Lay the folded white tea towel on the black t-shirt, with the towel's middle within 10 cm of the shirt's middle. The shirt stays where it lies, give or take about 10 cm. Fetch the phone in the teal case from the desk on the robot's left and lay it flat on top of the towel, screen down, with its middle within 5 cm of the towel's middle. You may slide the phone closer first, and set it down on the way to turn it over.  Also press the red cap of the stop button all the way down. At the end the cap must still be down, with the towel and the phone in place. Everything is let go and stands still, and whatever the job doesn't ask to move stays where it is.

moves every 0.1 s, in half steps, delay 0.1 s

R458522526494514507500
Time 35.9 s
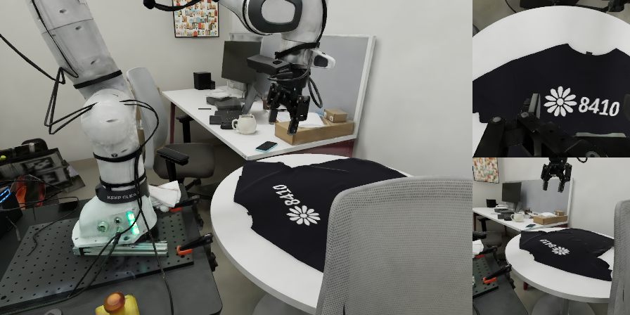C524 R529562428486599502457492590088e423463414

R416544550488528515500
R380562574482540521500
R359566586479546523500
R351564587479548523500
R348560586480550522500
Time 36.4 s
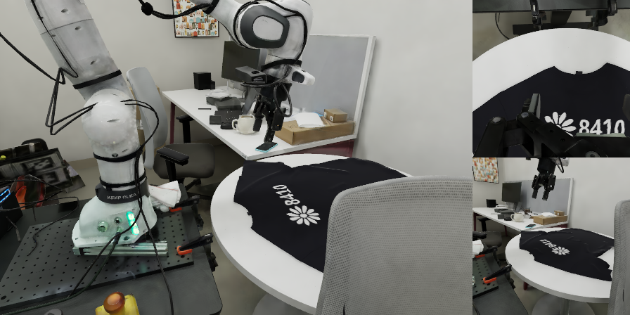C524 R514572438475597496474497597088e422463416

R349560581480552522500
R351560581480552522500
R353560580480552522500
R353560580479552523500
R355562581479552523500
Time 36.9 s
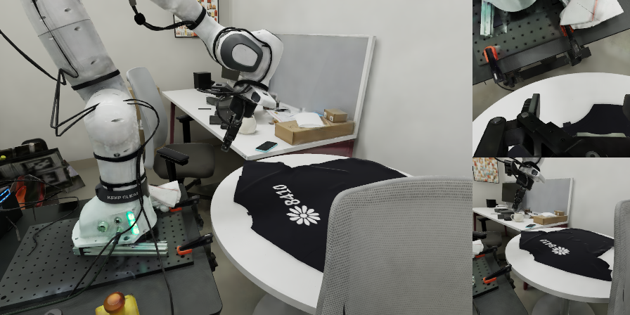C524 R487586454458591494504509600088e420463418

R358564582479552523500
R363570585479552523500
R365572586477552524500
R367574585477552524500
R367576585477552525500
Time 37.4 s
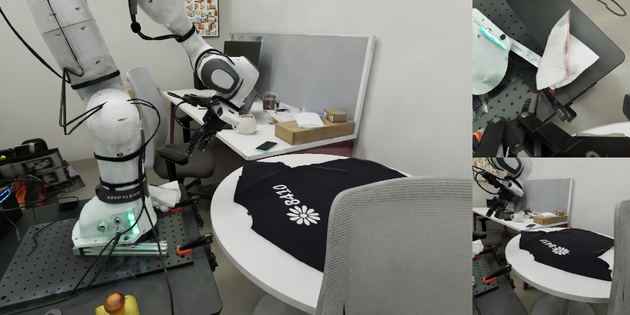C524 R460598470443582498532525592088e422463422

R407554560483538517500
R449534534489522510500
R483514517493514505500
R498502511498510501500
R502498512500508500500
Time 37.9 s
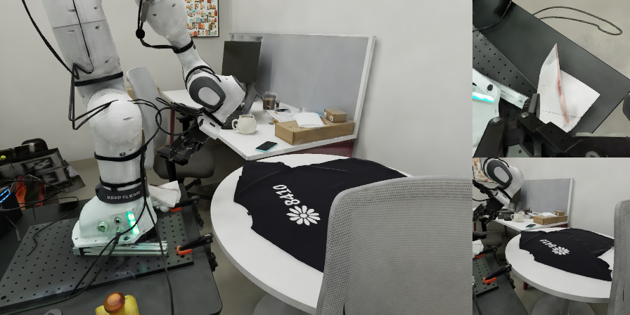C524 R446606478436577501543535583088e428464427

R502496510500506500500
R501498508
R500498506
R501498504
R501498504
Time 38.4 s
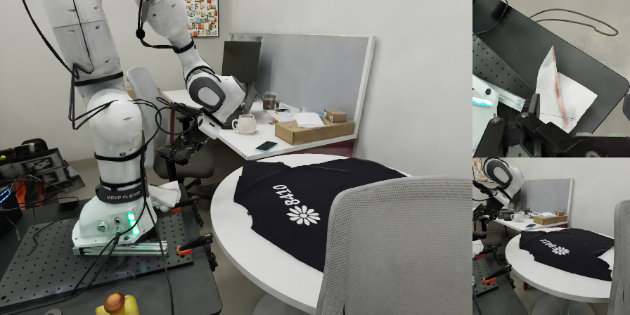C524 R446606479436577503546536581088e428464427

hold
hold
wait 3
R473516497504502500500
R449532495508502504500
R432546489511502502500
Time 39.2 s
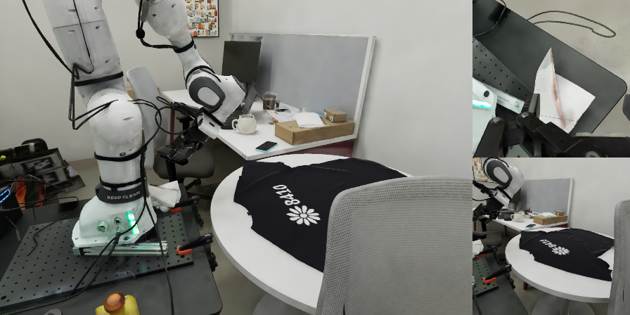C524 R445606480435576504547535581088e428464427

R421558482514500503500
R418562479516498503500
R420562479516498503500
R420562480515498501500
R420564480515498501500
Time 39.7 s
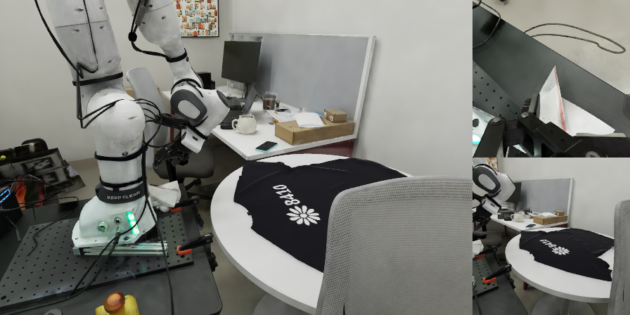C524 R431615480434574512549530582088e429464430

R427560480515496501500
R432564483513496501500
R439564486511496500500
R453556488506494500500
R460554491504494500500
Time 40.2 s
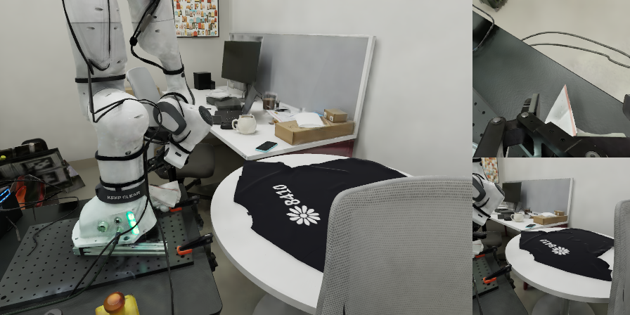C524 R418624479434572520551524583088e434466437

R469550497503494501500
R475546503504494500500
R484536502502494499500
R485532501502494499500
R487530500502494499500
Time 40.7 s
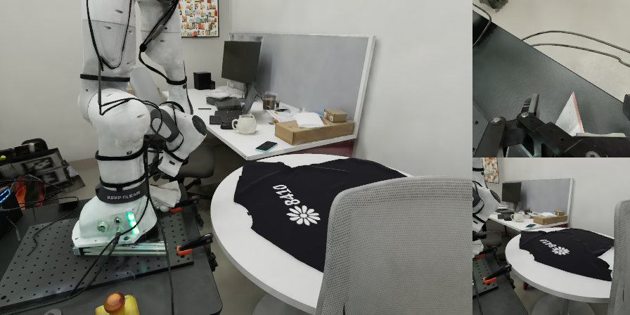C524 R413631479433572520550524583088e441470446

R487528500504494499500
R487528499504494499500
R489528498503494497500
R488528496501494497500
R490524495501494497500
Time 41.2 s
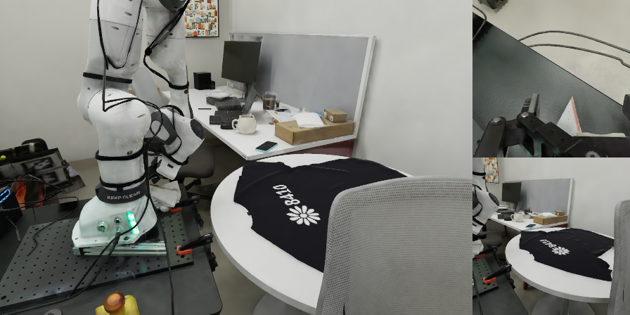C524 R411634480433571520550524583088e445473450

R493518494501494497500
R498514494503494497500
R500512494503494497500
R500510494503494497500
R499510492503494497500
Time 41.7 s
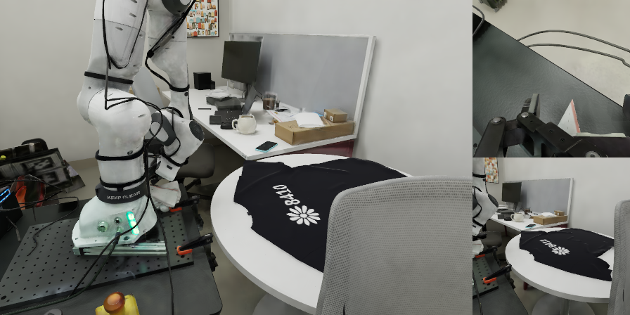C524 R410636481433572519550524583088e447474453

R499508492
R498506494
R499504498
hold
hold
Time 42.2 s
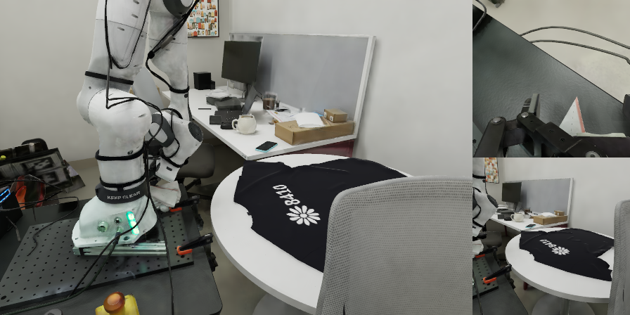C524 R410637480433572518548523585088e447475454

hold
hold
hold
R502498499500502500460
R502498499500502500460
R502498499500502500460
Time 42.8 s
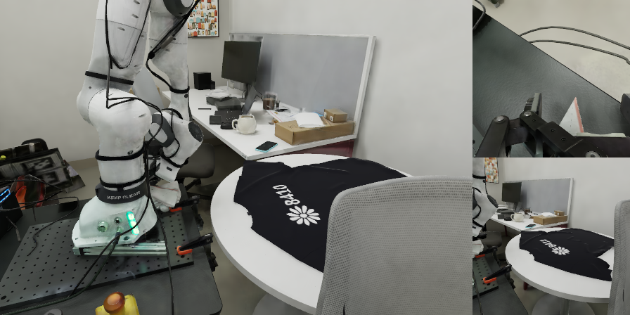C524 R410637480433572519548523585079e448475454

R502498499500500500460
R501498497500500500460
R501498497500500500460
R501498497500500500460
R501498497500500500465
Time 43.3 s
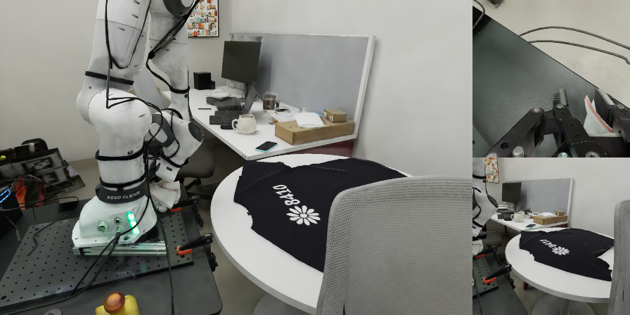C524 R410637480433572519549523584030e448475454

R501498497500500500474
R501498497500500500477
R501498497500500500477
R499498498500500500477
hold
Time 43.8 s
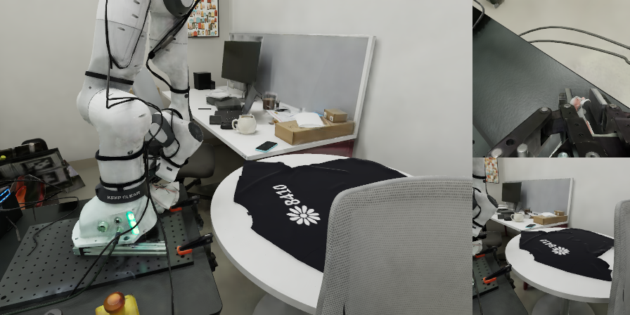C524 R410637480433572519549523584023e448475454

hold
hold
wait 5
R515476501
R530454502
R545432500
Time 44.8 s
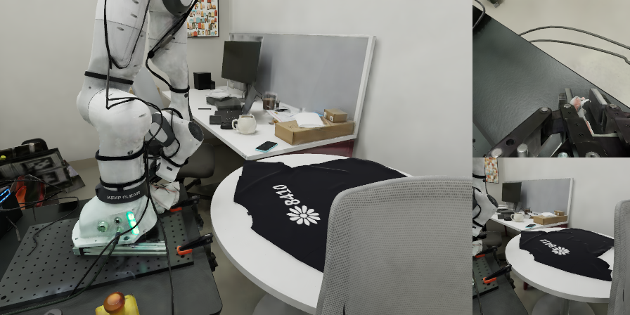C524 R410636480433572519548522585023e446474452

R556418503
R566408501
R572406499
R581406494
R585404492
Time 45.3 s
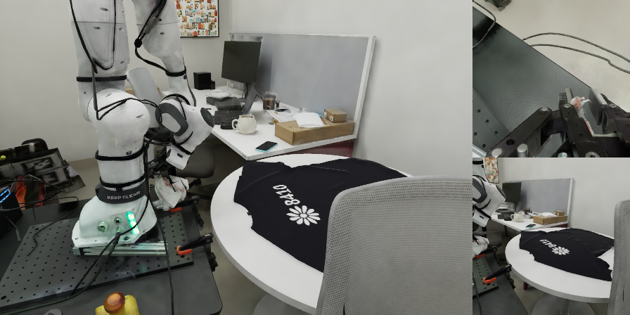C524 R419623480432571518547523585023e435466437

R589396493
R592386496
R613390499499504492479
R633398502496506489481
R658420506494506485481
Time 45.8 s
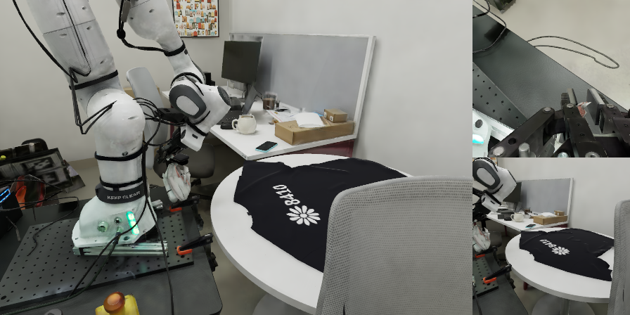C524 R434605479433571519547521586019e421463422

R676442508492508484481
R687462505490508485490
R695478503489508487490
R699494495488506490490
R700508488488506492490
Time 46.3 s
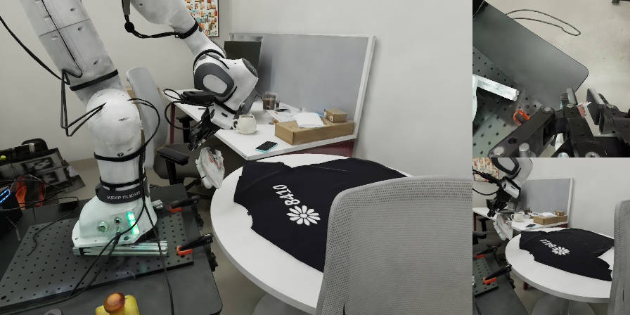C524 R464594479445580522553514584019e420464420

R703518483488506492490
R706524481488506490490
R711528482490504489490
R713530481489504487490
R713530481491504486490
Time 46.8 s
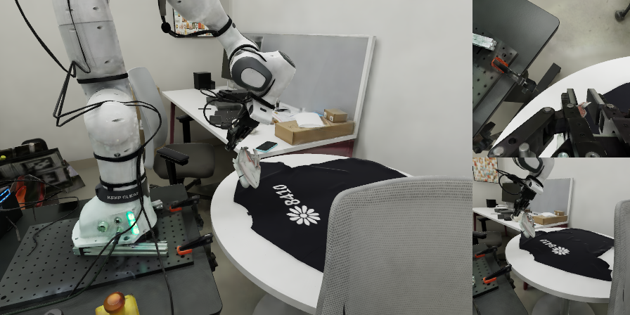C524 R497593475453586520557512581019e438465425

R713530481491504486490
R715532480491504486490
R714532479492504484490
R716534478492502484490
R716534478492502484490
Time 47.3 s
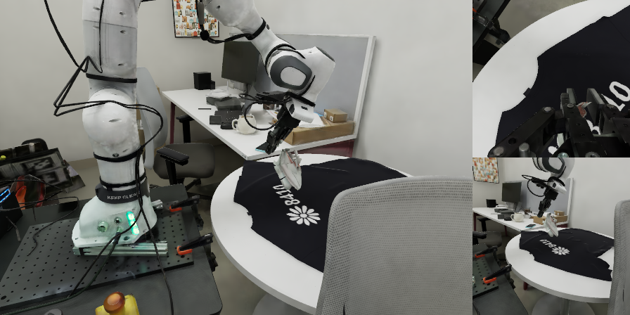C524 R531594471463591519561508579019e457471429

R716534478493502486490
R716534478493502486490
R712536475493502486490
R712536473493502488490
R709540476494502489490
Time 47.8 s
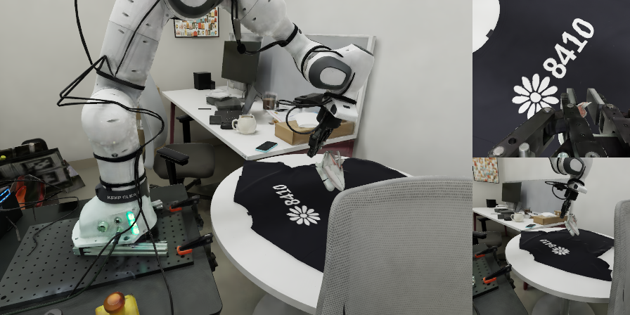C524 R566596467476596517564503577019e475483432

R708546479494502489490
R649580505502502499490
R588616531508500510490
R522636554515500518490
R479640570521502522490
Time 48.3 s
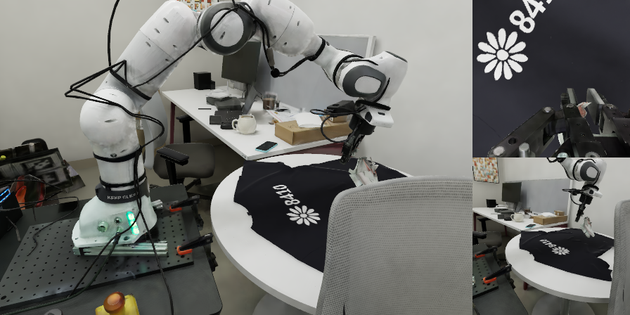C524 R590604467479596516564501577018e491501435

R455632574524502525490
R445620571526502524490
R444610568525502523490
R442604562525502523490
R440588558525502521490
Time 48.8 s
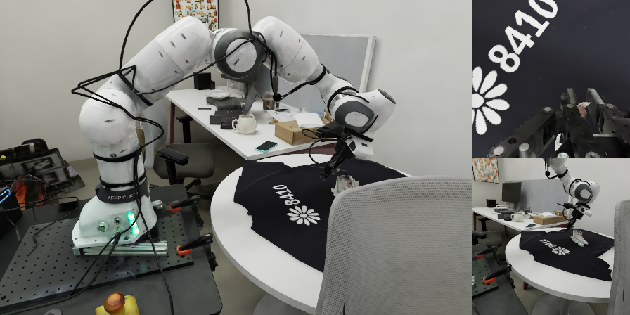C524 R579625481465590527564503577018e497513437

R442576556525504521490
R443560553522504520490
R444550551521504518490
R462536535516504513490
R479526518512504508490
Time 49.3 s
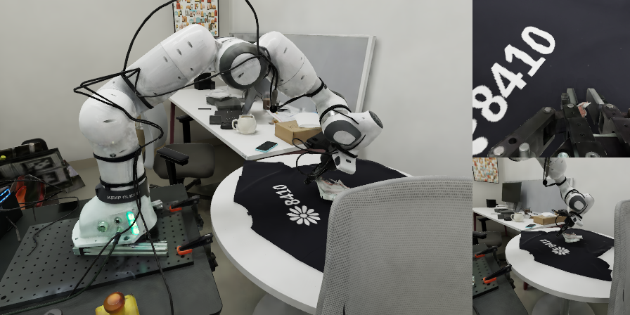C524 R568635491455582535564502577018e499518438

R494518507510504505490
R498516501508504504490
R498516501508504504490
R498516501508504504490
R500516500507504502490
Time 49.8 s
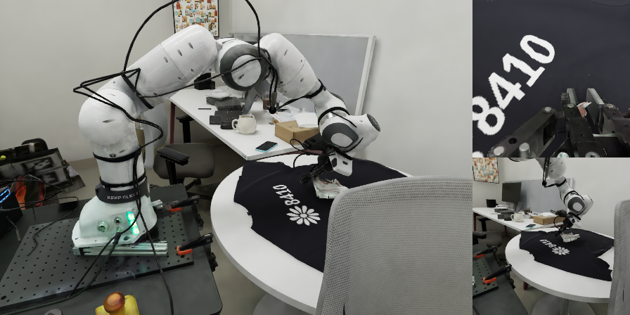C524 R566636493453580537564502577018e499519437

R502516499
R503512501
R503508503
R503508503
R503506501
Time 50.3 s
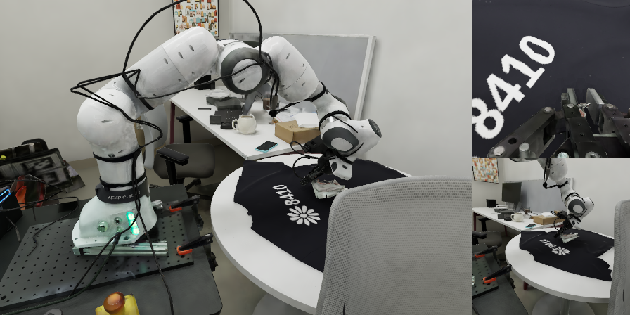C524 R565637493453578540565500576018e500520436

R503506501
R502506499
R502504499
R500504500
hold
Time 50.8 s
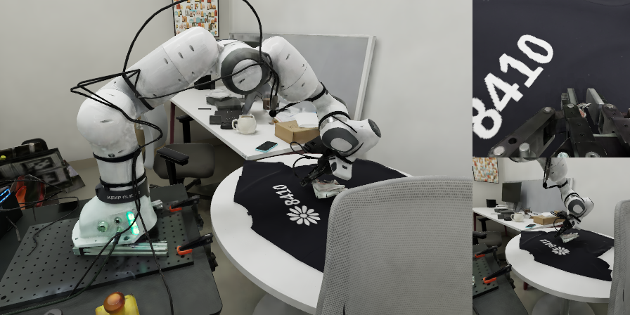C524 R566637493453579541565500576018e500520436

hold
hold
hold
hold
hold
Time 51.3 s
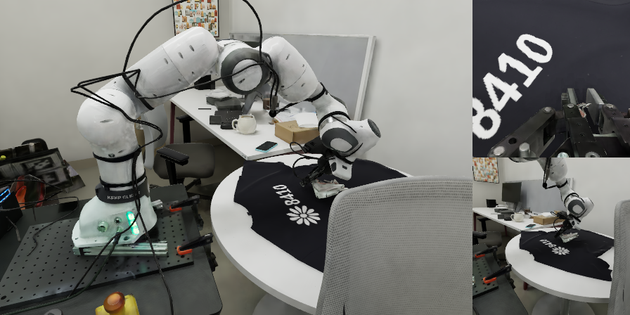C524 R566638493454579540565500576018e500520436

hold
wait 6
R501498497501498502540
R501498497501498502540
R501498497501498502540
R501494497500498500540
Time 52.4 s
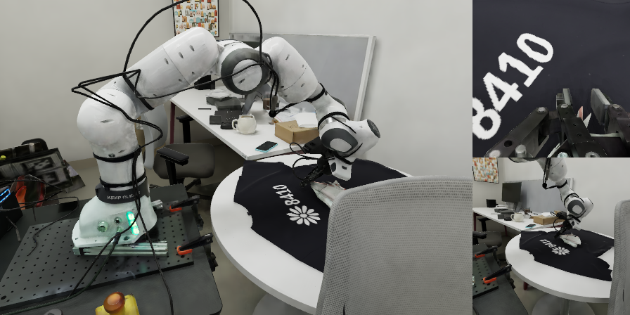C524 R565639493453579540565500576032e500520436

R504490500500498500540
R504486500500498500540
R492450512500498500532
R476416522500500500523
R458394548501490491514
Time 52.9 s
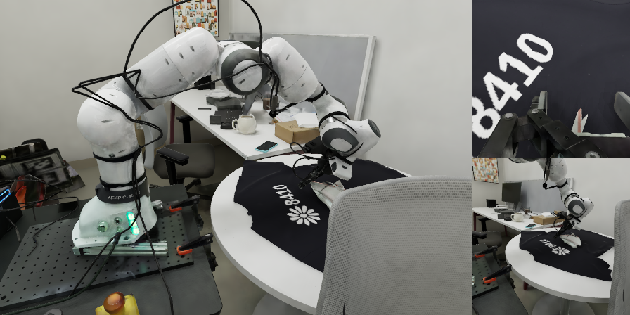C524 R566637493453579540565500576078e499519437

R440380569502482482500
R428404593503470467500
R424436605502458454500
R424468605502452448500
R425488602503448445500
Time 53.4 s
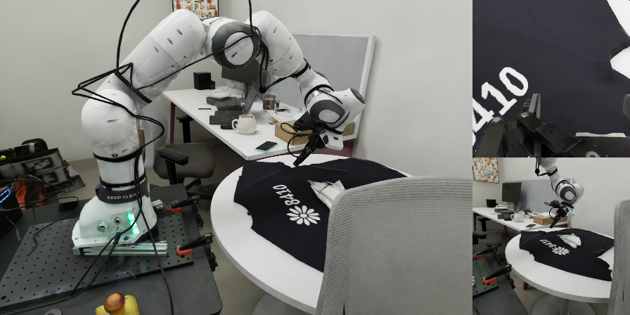C524 R560621511461585535549488586088e492506443

R431494596505446443500
R438494591506446442500
R440490592506446442500
R442486592506446442500
R443484594506446442500
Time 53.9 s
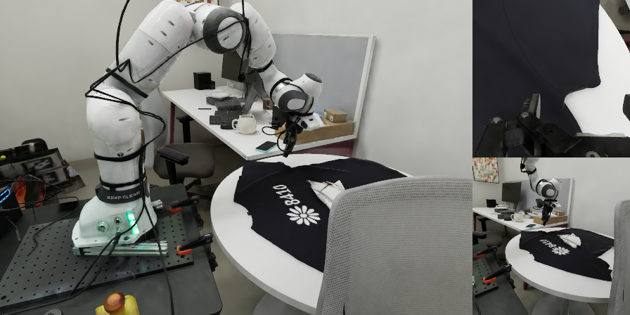C524 R551621534483595528509474596088e482498453

R444482595506444442500
R444482597507444444500
R446482597509444443500
R451484597508446442500
R452486596506446442500
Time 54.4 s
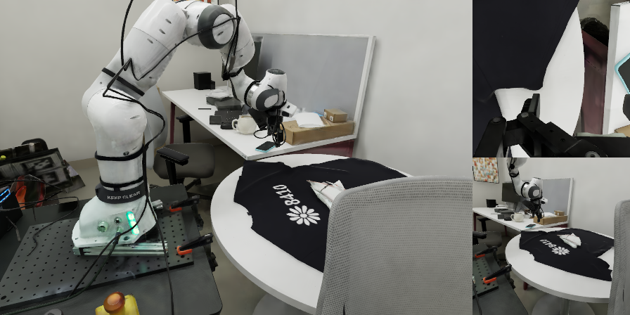C524 R542619557508595530465474590088e473496462

R454488600506446442500
R454490607506444442500
R457494608509444443500
R458496611509444443500
R476500579506460459500
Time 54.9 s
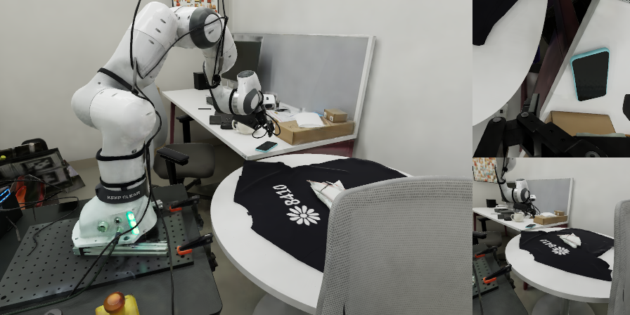C524 R533616577529587540429491570088e464499473

R490502548506476476500
R504500522504488488500
R514496508504494492500
R511494502504496494500
R504496505
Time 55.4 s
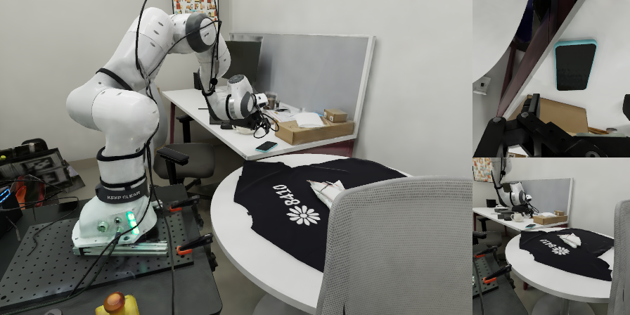C524 R531617585535582545420500560088e459503479

R498500505
R496502501
R496502500
hold
hold
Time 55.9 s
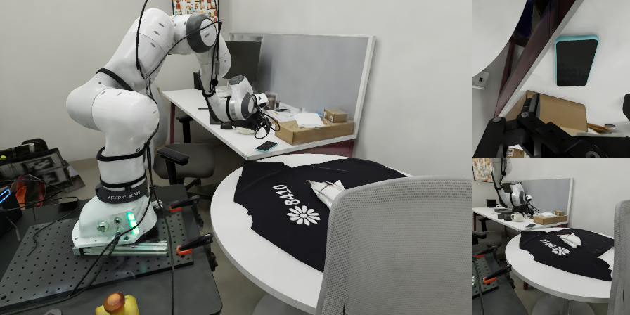C524 R531617585535581547419501559088e460504480

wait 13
R505526509506500498500
R509552518512498493500
R516582526519496489500
R517576522515498488500
R524580530513498489500
